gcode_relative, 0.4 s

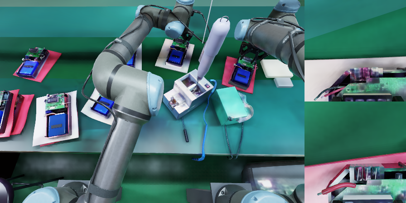R 694 -512 60, 4 -3 -100, -47 -88 1, 53. L 840 -148 60, 26 -9 -96, -31 -95 0, 52. Camera 71 -3 745, 46 2 -89, 2 -100 -1

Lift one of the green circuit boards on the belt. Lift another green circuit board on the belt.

T1 G91 G1 X-0.5 Y0.7 Z19.8 A-0.1 B-0.1 C0.2 S60.9
T2 G91 G1 X-5.0 Y3.0 Z17.6 A0.4 B-0.1 C0.2 S60.9
